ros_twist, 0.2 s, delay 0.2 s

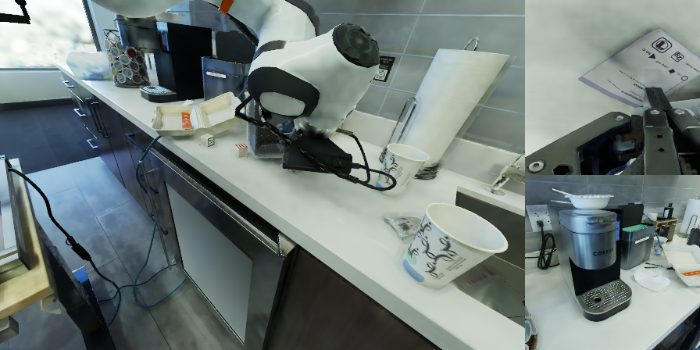R 655 -444 35, 45 42 -79, -66 75 2, 0. Camera 202 -706 298, 64 54 -55, 68 -72 9

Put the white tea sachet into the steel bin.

twist: {linear: {x: 0.006, y: 0.005, z: -0.037}, angular: {x: 0.00, y: 0.00, z: 0.00}}
gripper: {position: 0.000}
